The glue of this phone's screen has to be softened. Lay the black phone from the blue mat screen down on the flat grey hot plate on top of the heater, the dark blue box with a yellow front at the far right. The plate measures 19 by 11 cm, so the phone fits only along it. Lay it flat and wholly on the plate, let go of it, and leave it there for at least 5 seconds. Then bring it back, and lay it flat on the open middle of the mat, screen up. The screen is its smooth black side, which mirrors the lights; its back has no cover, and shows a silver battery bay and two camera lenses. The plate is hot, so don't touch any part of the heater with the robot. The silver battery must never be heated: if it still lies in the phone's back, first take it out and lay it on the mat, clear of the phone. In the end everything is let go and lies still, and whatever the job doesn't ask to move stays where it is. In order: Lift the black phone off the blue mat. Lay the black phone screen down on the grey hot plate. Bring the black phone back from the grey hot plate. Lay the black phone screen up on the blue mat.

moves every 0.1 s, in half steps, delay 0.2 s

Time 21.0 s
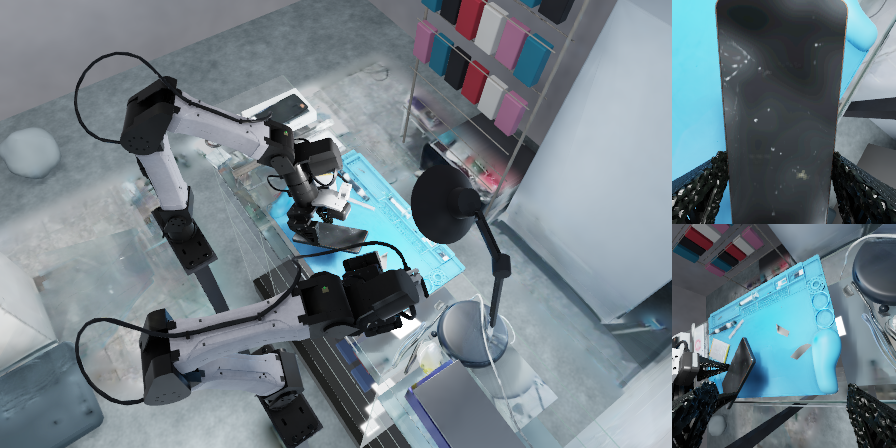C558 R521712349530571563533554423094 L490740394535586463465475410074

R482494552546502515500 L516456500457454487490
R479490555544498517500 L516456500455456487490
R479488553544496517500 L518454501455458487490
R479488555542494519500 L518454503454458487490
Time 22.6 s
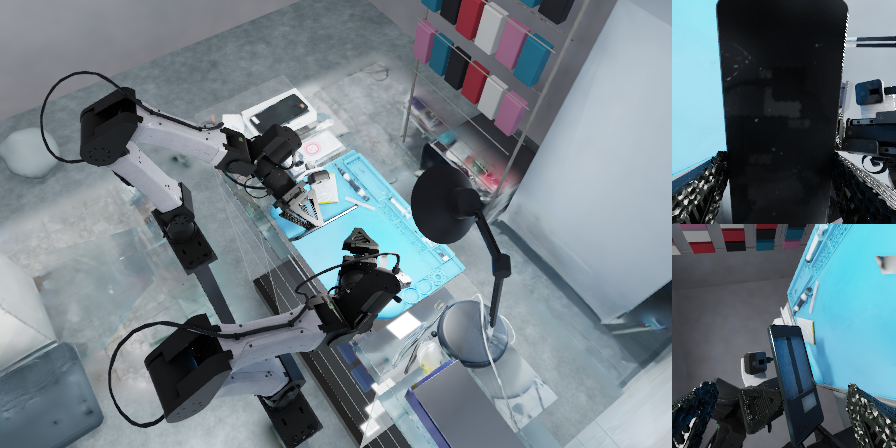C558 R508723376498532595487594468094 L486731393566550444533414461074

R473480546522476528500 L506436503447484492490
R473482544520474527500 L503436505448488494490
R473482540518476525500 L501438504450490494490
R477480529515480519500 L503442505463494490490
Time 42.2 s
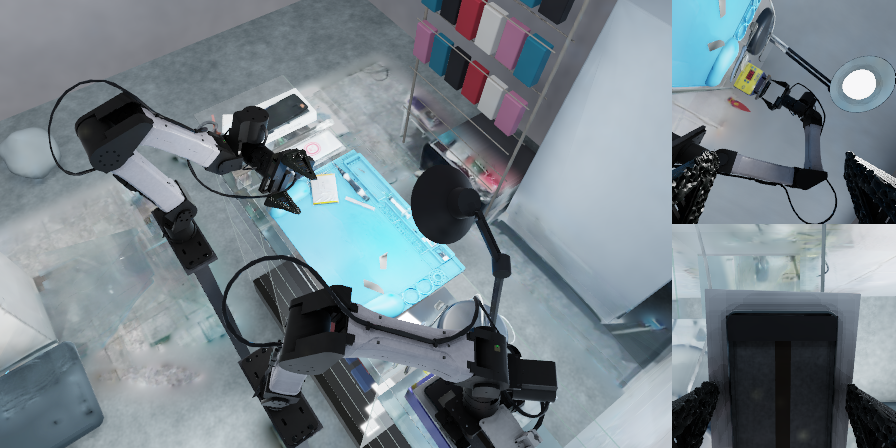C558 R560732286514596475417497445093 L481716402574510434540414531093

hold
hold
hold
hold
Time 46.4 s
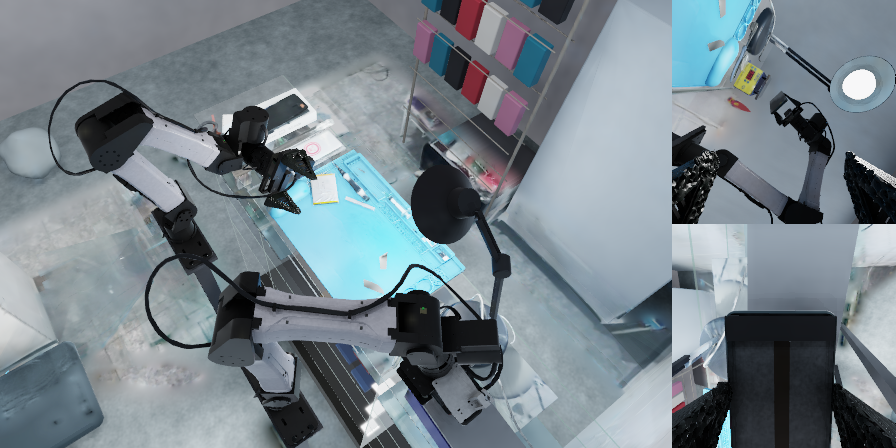C558 R544717306530595503422526443074 L481716402574510434540414531093

R465488584539486482490
R466486586542486480490
R470492578537486484490
R465488582539484484490
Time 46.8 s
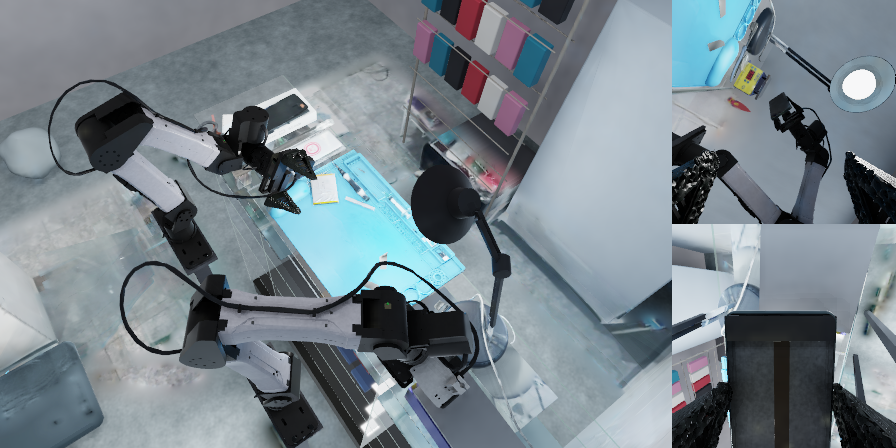C558 R537716316536591520427541445074 L481716402574510434540414531093

R466486588543482482490
R470490578539484486490
R465488584541482486490
R466486588543480484490
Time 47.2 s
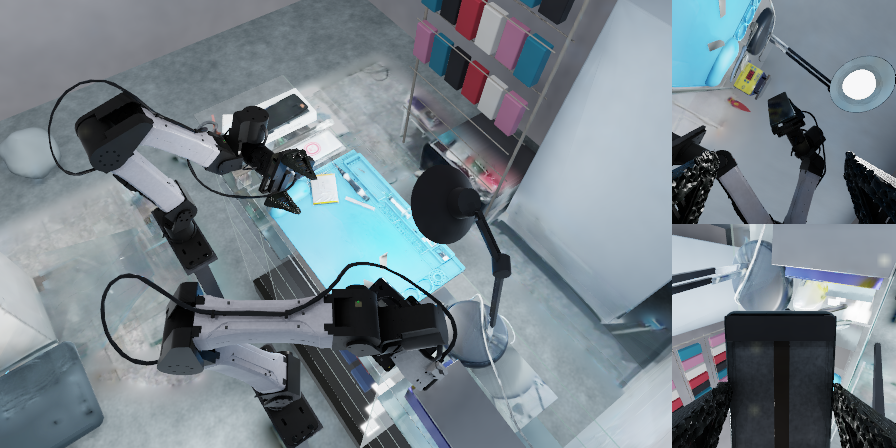C558 R531716327539585536434553447074 L481716402574510434540414531093

R467488580539480486490
R467486584540478488490
R466484588542476488490
R469488582540478490490
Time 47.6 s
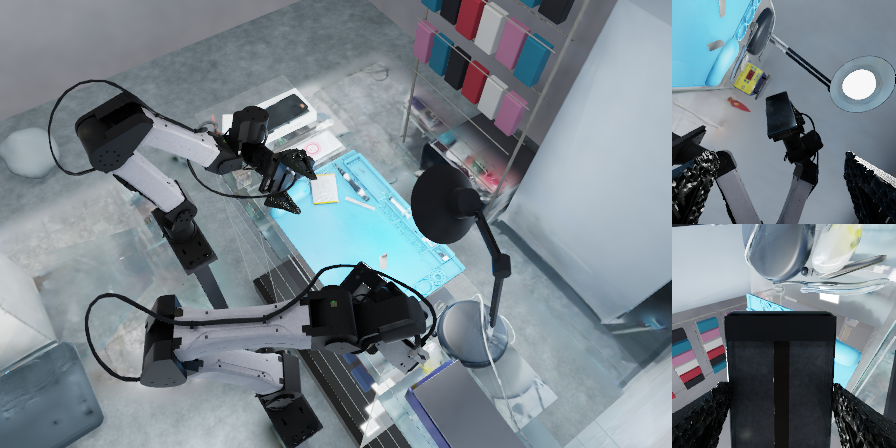C558 R525717337538576552440563451074 L481716402574510434540414531093

R467488584542476490490
R466484588542476490490
R469484582538476490490
R469482584540474492490
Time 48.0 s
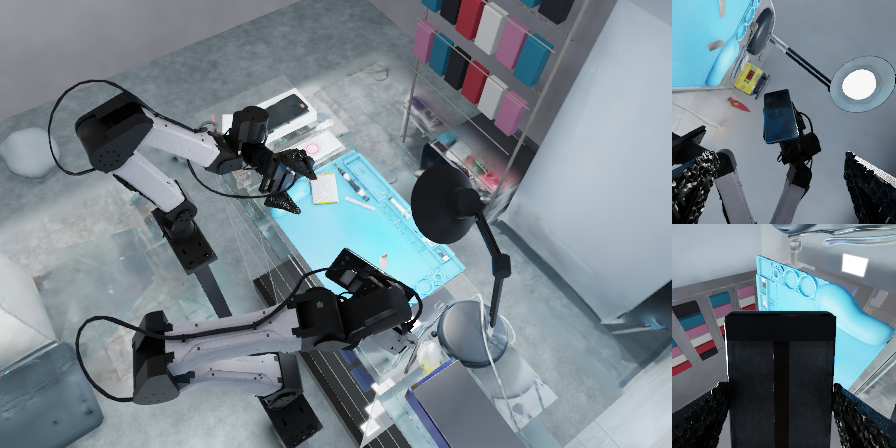C558 R519718348533567566446571455074 L481716402574510434540414531093

R470482586542472492490
R472484579539474494490
R469484584539472496490
R468480588541470496490
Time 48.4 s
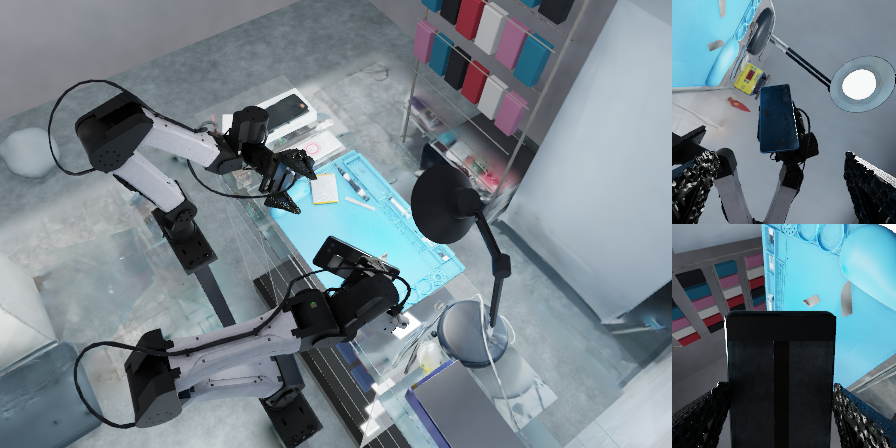C558 R513721359524557578451577459074 L481716402574510434540414531093

R469482580537472496490
R469484582539470498490
R466486586538466500490
R468482576536468500490
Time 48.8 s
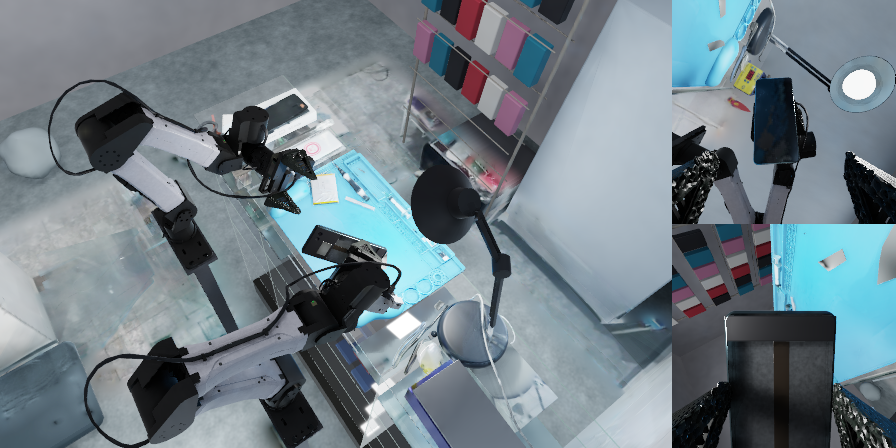C558 R508723370513547587454581463074 L481716402574510434540414531093

R464476577537466498490
R461472579539464498490
R463476571535466499490
R462478563533466499490
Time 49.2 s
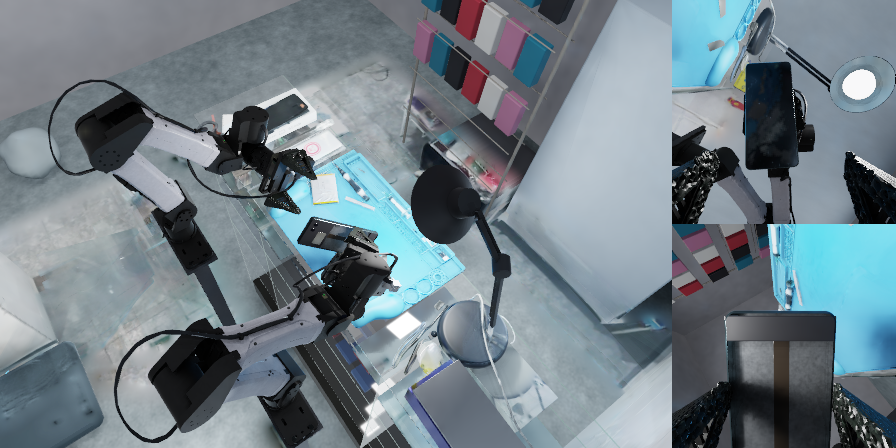C558 R504726382499539592454582465074 L481716402574510434540414531093

R463470553533468497490
R462472549531470499490
R463470541527472498490
R468468536525476496490
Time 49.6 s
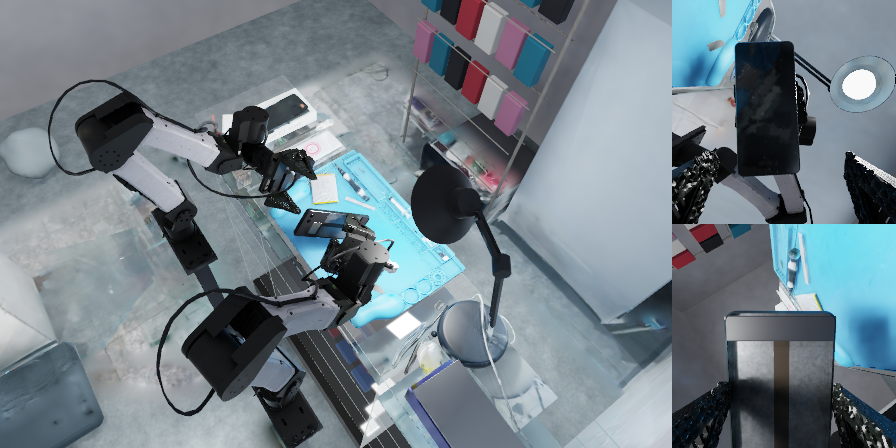C558 R501728391485531594455582466074 L481716402574510434540414531093

R471466530523478495490
R473466528521480495490
R476466527521480495490
R478464527521480495490
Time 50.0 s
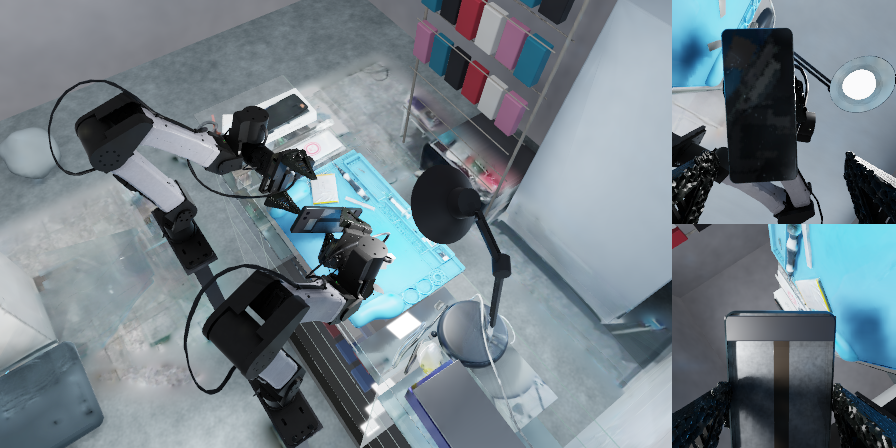C558 R498730395477526594455583466074 L481716402574510434540414531093

R478468527519482495490
R478468523519484495490
R479466517517486495490
R484468512515488494490
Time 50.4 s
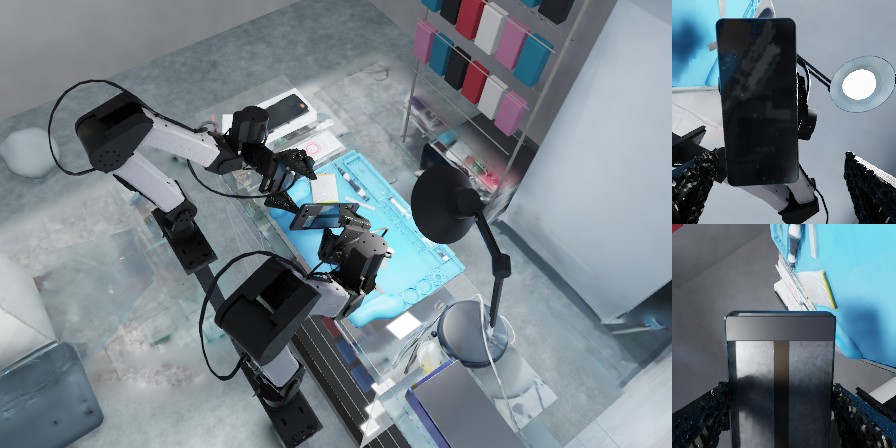C558 R497730398472522593456583467074 L481716402574510434540414531093

R485468508513490494490
R485470508513490494490
R485472508513490496490
R487474506511492496490
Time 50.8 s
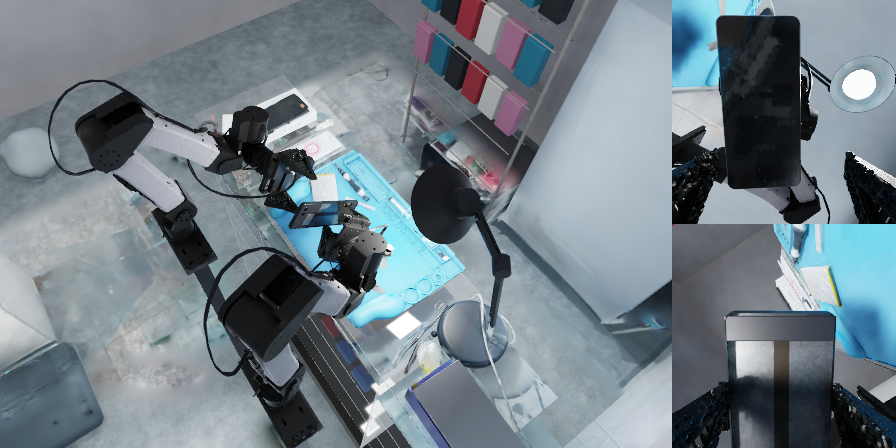C558 R496729399471521593456584468074 L481716402574510434540414531093

R493482505509494495490
R498490502
R500496500
hold
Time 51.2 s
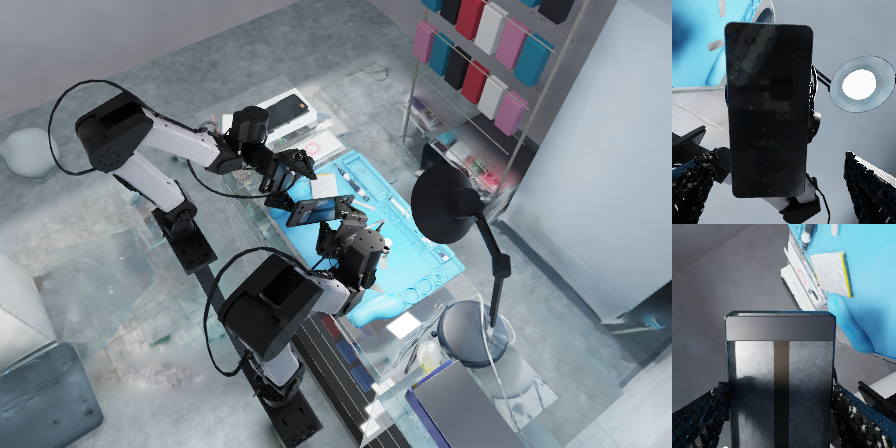C558 R494726400468517593459586470074 L481716402574510434540414531093

hold
hold
R502504500
R502504500
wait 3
L506500489502500500500
L511500480506500501500
L516502476506500501500
L516502474506500501500
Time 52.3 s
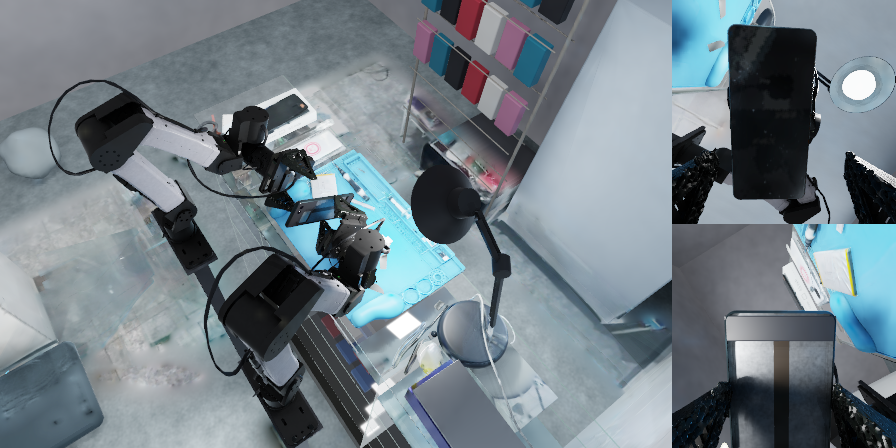C558 R494725400467516593460587471074 L481716402574510434540414531093

L512500486506498499500
L512500488506498499500
L510500487
L508498487
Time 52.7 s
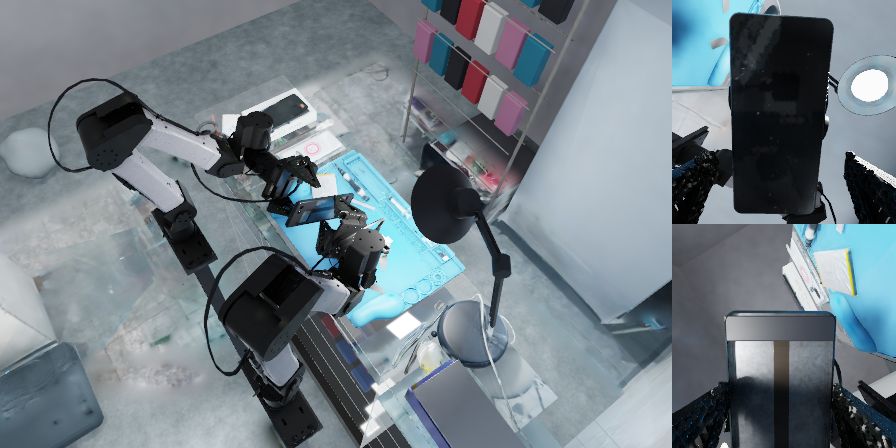C558 R494725400467516593460587471074 L483717398574513433542414530093

L508498487
L508498487504500499500
L508498487
L508498489
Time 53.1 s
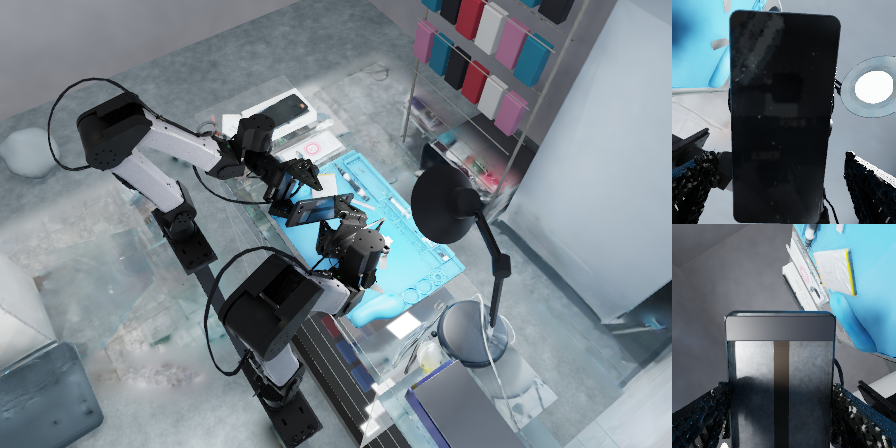C558 R494725400467516593460587471074 L484717396573514434542414529093

L507498491
L507498493
L505496495
L505496497
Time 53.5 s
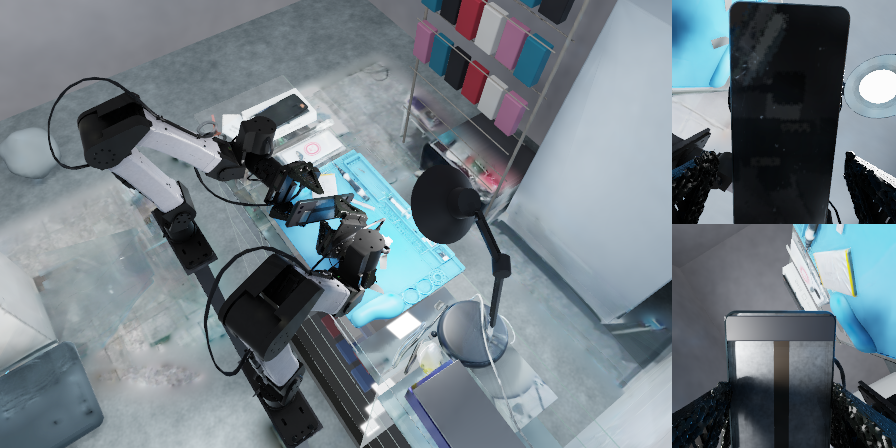C558 R494725400467516593460587471074 L484718395573515433543414528093

L505496497
L503496496
L503496496
L502496498
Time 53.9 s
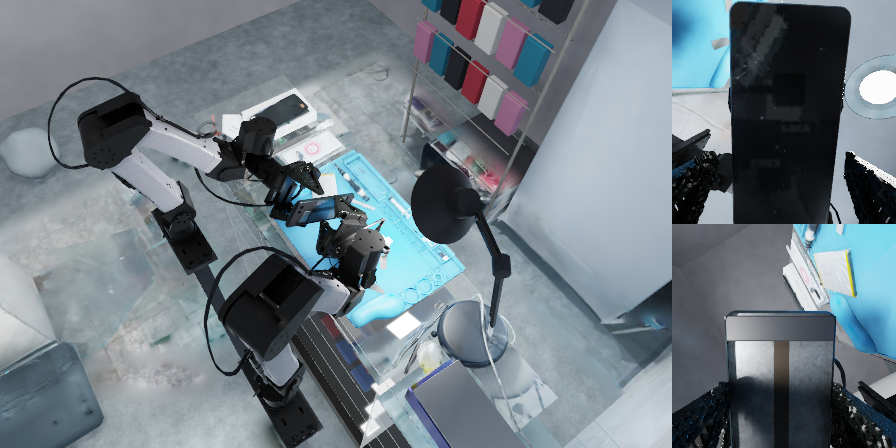C558 R494725400467516593460587471074 L485718394573515434543414528093

L502496498
hold
hold
hold
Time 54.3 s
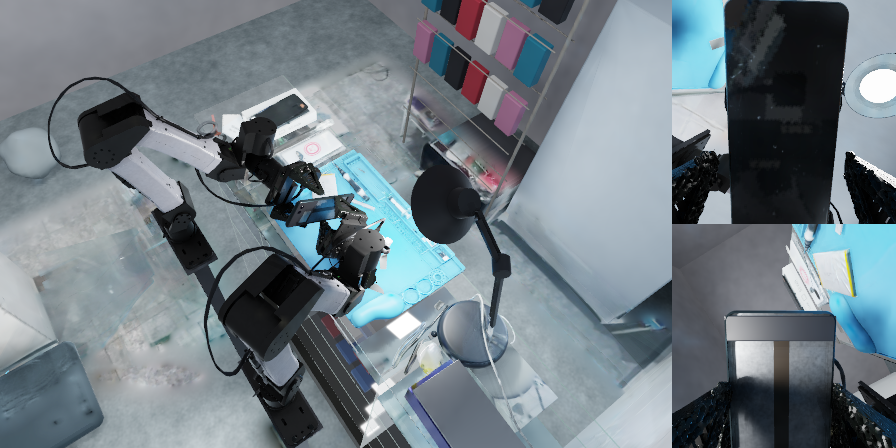C558 R494725400467516593459586471074 L485717394573515434542413527093

hold
hold
L500502500502500500464
L500500500502500500464
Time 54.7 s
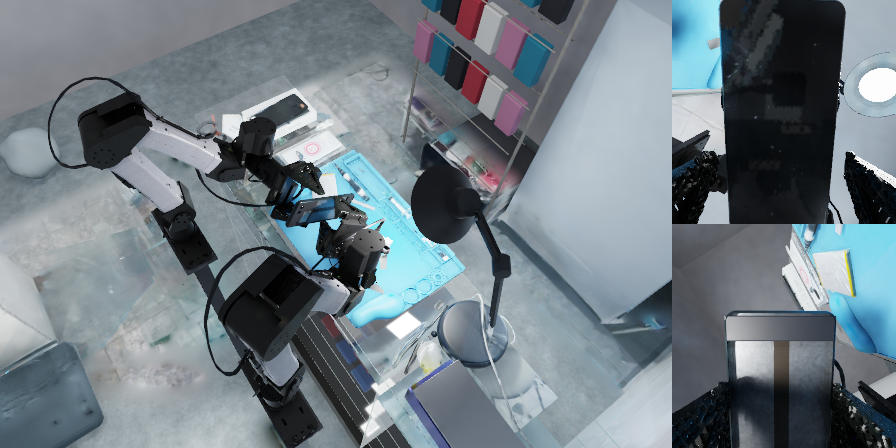C558 R494725400467516593459586470074 L485717394574514434542413527093

L500502500502500500482
L500500500502500500484
L500500500502500500484
L500500500502500500484
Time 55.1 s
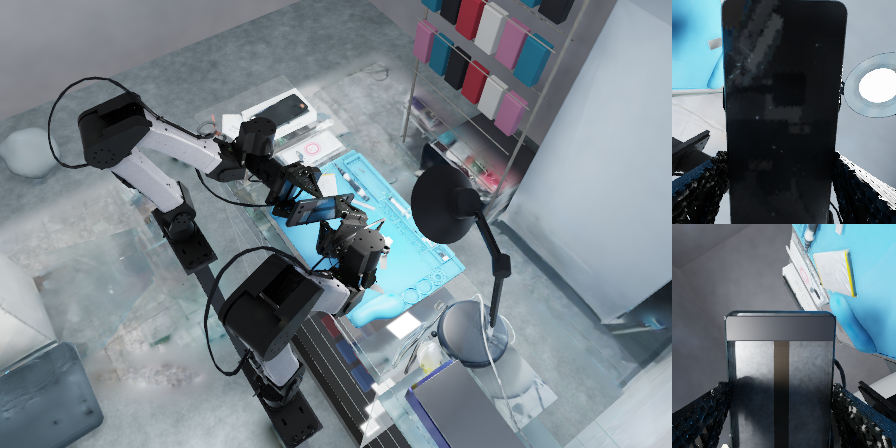C558 R494725400467516593459586471074 L485717394574515434542413527074

hold
hold
hold
hold
hold
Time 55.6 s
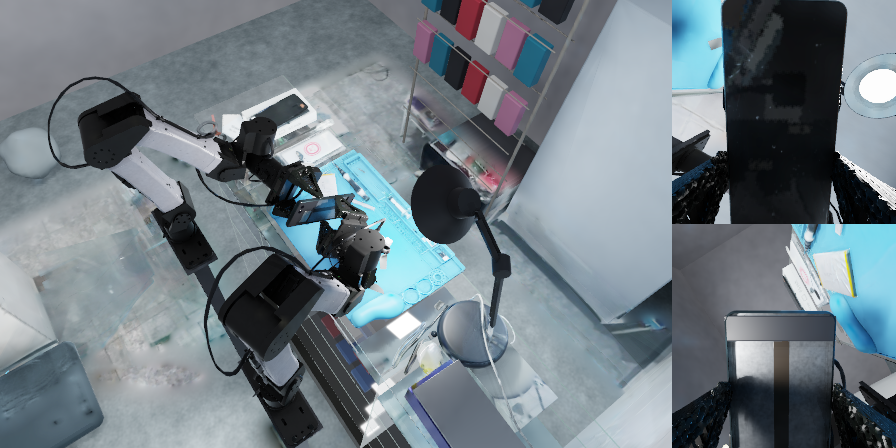C558 R494725400468516593459586471074 L485717394573515434542413527074

hold
R498500500500500500521
R498500500500500500521
R498500500500500500516
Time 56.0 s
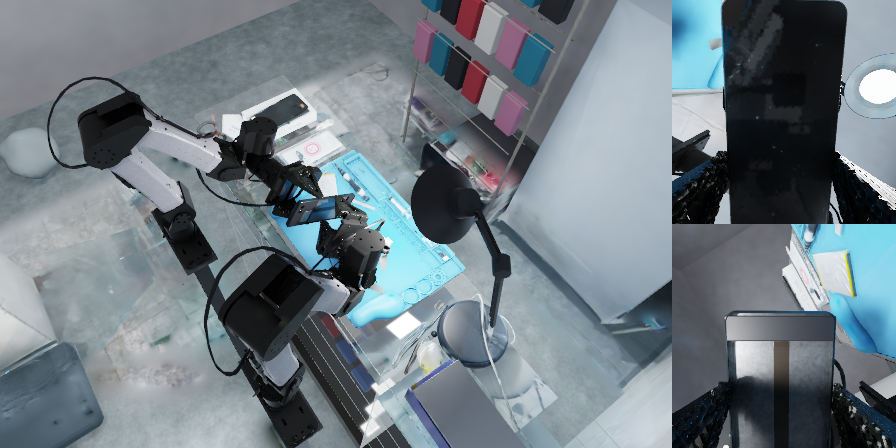C558 R495725400468516593459586471076 L485717394573515434542414527074

L500494500
L500492500
L500492500
R505498481 L500492500
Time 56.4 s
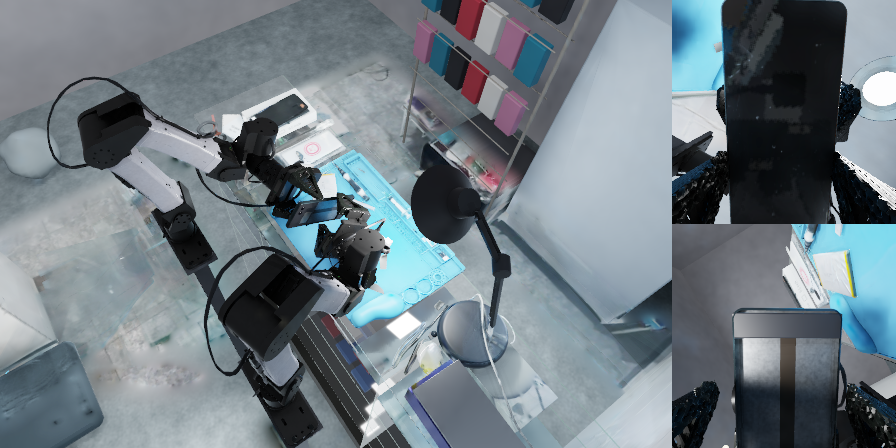C558 R495725400468516593459586471093 L485718394573517434543414526074

R510494461498500500500 L500492500
R518490434497500495500 L504498501504496501490
R525488415497504491500 L508506501511492506490
R512500423495502493500 L510510502511492508490
R506516422491504491500 L515520504522488516490
R507524416488508486500 L521530507531486521490
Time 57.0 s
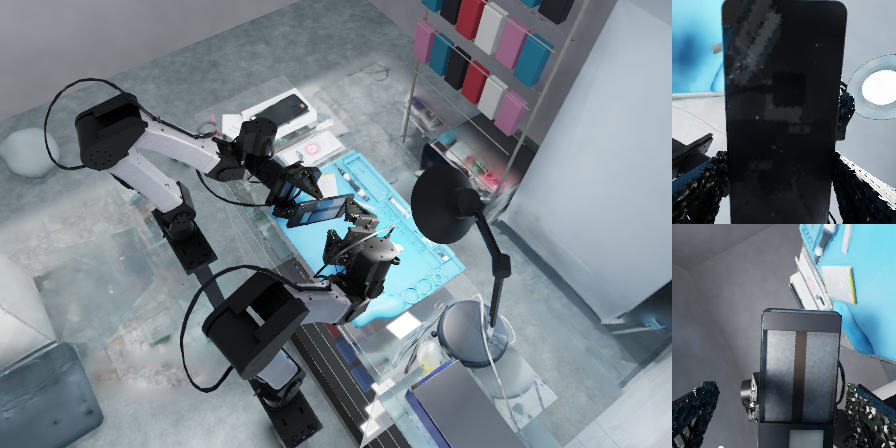C558 R501721393473516595463589474093 L485718394574518435542413525074

R505522428488508488500 L517528509529488519490
R506522426486508484500 L517536511535488524490
R508524422485508481500 L514548512538488528490
R508516438488506486500 L511538510531492523490
